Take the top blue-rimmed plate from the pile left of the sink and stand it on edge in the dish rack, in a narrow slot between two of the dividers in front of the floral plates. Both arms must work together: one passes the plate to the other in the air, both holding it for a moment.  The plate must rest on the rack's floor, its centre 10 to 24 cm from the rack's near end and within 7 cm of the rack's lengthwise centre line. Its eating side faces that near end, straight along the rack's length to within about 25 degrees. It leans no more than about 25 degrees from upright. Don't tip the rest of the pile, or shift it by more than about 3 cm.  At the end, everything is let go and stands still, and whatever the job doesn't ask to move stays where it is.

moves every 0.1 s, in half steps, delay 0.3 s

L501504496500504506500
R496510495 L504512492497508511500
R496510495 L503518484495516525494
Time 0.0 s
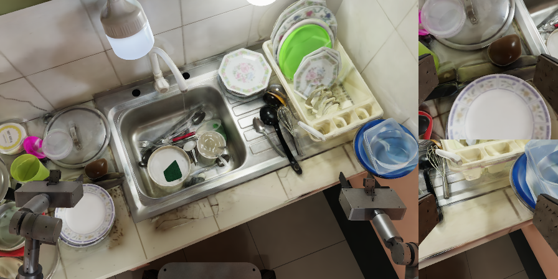C569 R615773327500561579600501500078e616752178 L396773325500582557600500500078e390768211

R497506497 L505524477495524535494
R499506496 L505532469492530547492
R499506498 L505534465491534551494
R497504499 L507534464492534553492
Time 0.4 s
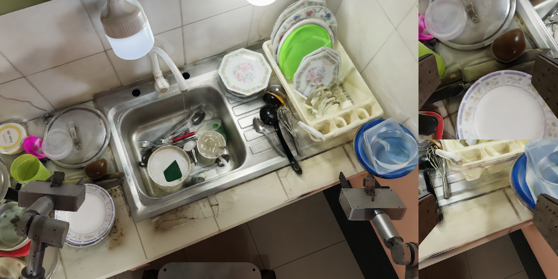C569 R615773327500561580600501500078e616752178 L396775323494582556599513491074e386766209

L505534465493534555493
L507534464492536553491
L505534465492536553493
L505532469493530549493
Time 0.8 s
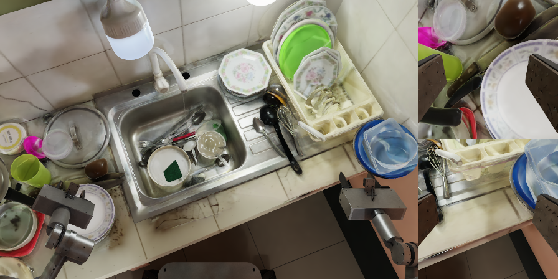C569 R615773327500561580600501500078e616752178 L398780317477579557582547468064e377760203

L505528471493526542495
L504520480495520529500
L502514487497512518500
L500508494499504509500
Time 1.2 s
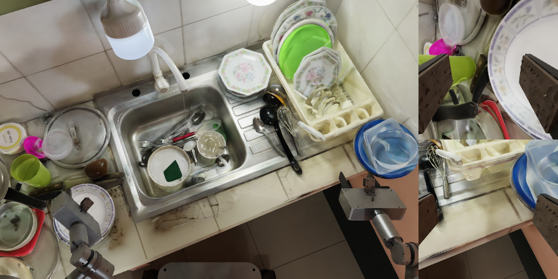C569 R615773327500561580600501500078e616752178 L399786311463570561550570449053e367755201

L501506497
L501506497
L501506497
L499504498
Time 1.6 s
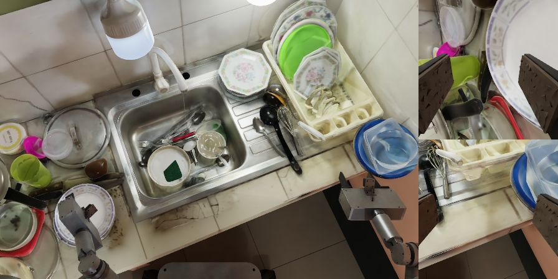C569 R615773327500561579600501500078e616752178 L399787309459566563538575445053e364753201

L499504498
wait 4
L496510506
L492518513497502499500
L483534525495502497500
L476546535494500496500
L478544535
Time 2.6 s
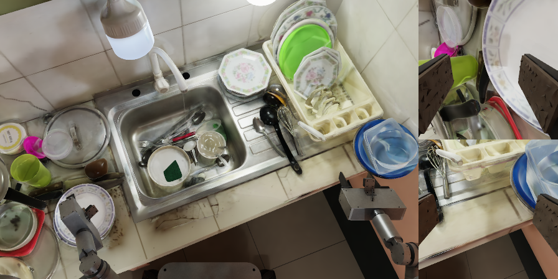C569 R615773327500561579600501500078e616752178 L399790309459567562537574444053e363753202

L480536530497500497500
L489530518
L494522508
L500516500
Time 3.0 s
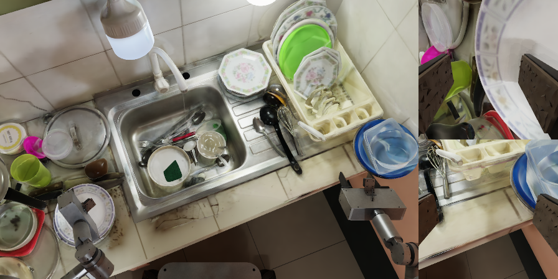C569 R615773327500561579600501500078e616752178 L395798315462570560538571441053e361753204

L504514494
L510512484
L513510477
L517510474
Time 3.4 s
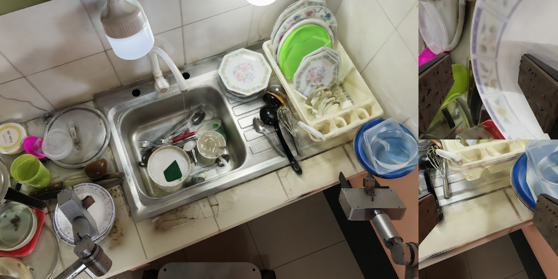C569 R615773327500561579600501500078e616752178 L393801318462570560539571442052e361753206

L517510474
L518508471
L518506473
L518506473
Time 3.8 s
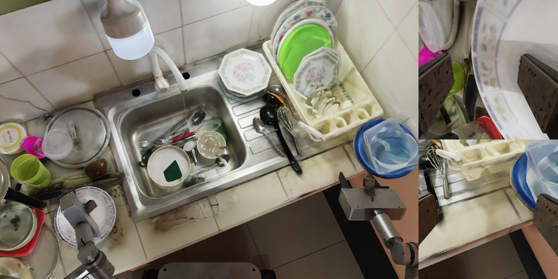C569 R615773327500561579600501500078e616752178 L395802314461569561538572443051e361753203

L517506474
L515496476
L512484477
L512472479
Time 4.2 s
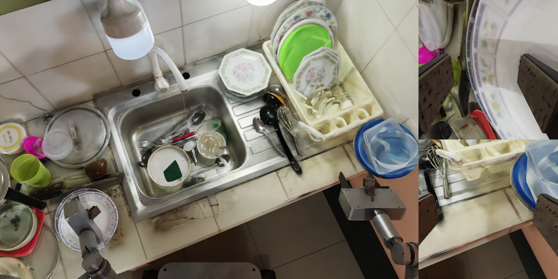C569 R615773327500561579600501500078e616752178 L399802310461569561538573443051e363752200

L512460479
L527468460511500507500
L541480438519500513500
L551490418522500516500
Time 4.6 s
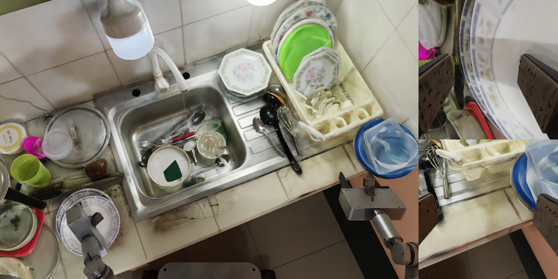C569 R615773327500561579600501500078e616752178 L402800304462571560539571441051e364751197

L554490415525500517500
L556490412525502517500
L556490414524502515500
L542508436521500514500
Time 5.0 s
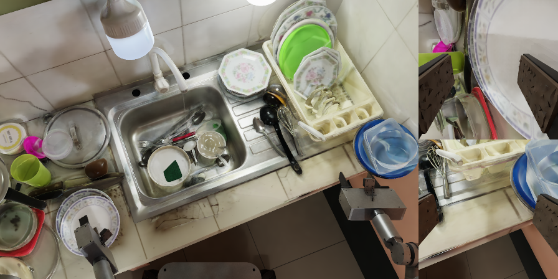C569 R615773327500561579600501500078e616752178 L411795291455557569532582452051e368749191

L527526460518500511500
L513530481511500509500
L506528492508500506500
L504514499
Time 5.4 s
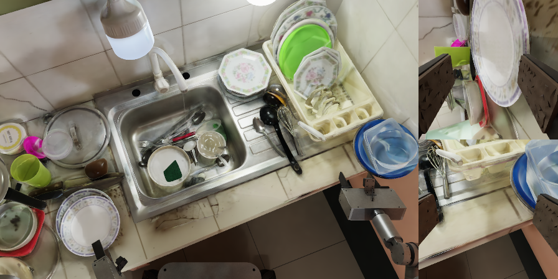C569 R615773327500561579600501500078e616752178 L421796276451540577522591466051e374750187

hold
hold
hold
hold
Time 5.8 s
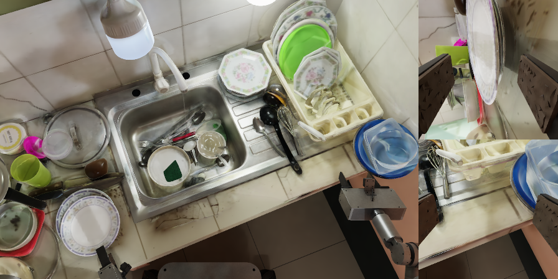C569 R615773327500561579600501500078e616752178 L422800273450535579519594471051e376752188

L493498504
L488496508
L485496513499500503500
L483498518
L485502520
L487504519
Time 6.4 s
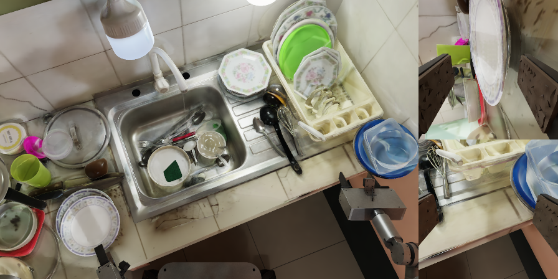C569 R615773327500561579600501500078e616752178 L421799274449534579519594472051e376751188

L489504516
L490504514
L494502508500500500460
L499500503500500500460
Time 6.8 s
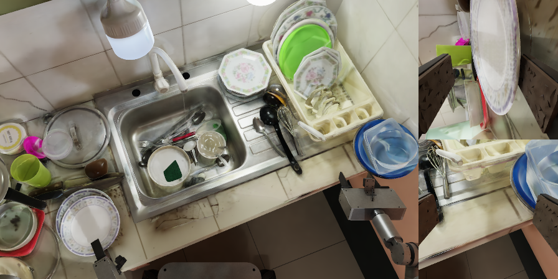C569 R615773327500561579600501500078e616752178 L418800278449534579518594471051e374752190

L500500500500500500466
L502500499500500500484
hold
hold
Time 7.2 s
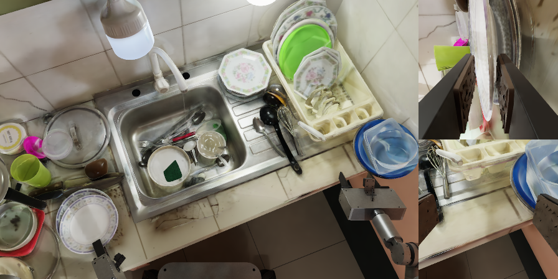C569 R615773327500561579600501500078e616752178 L417801280449535579519594471010e373752190

hold
hold
hold
hold
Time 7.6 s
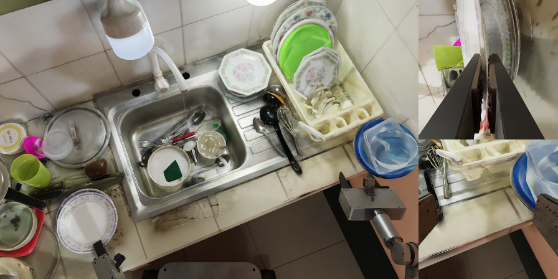C569 R615773327500561579600501500078e615752179 L417801280449535579518594470003e373752190

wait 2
R497496503498502501500 L501488502
R493492504497502503500 L501476504
R481484513492504507500 L508452510500506506498
R472476518489508510500 L512434517501512515498
R456460527487512513500 L523418526500522527498
R449454531482514516500 L532410534499530536498
R440446536481514519500 L548422543500532538498
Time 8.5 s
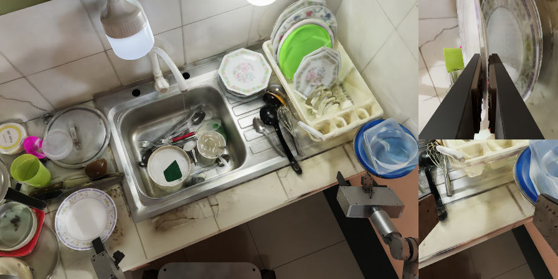C569 R612772328499565576600504497078e613757187 L417793282450533580514594470003e372752191

R439444539481514519500 L560436550502532539498
R439444539481514519500 L572454554502534539498
R439442539481514519500 L577464555500534540498
R437442538481514519500 L583472559500534540498
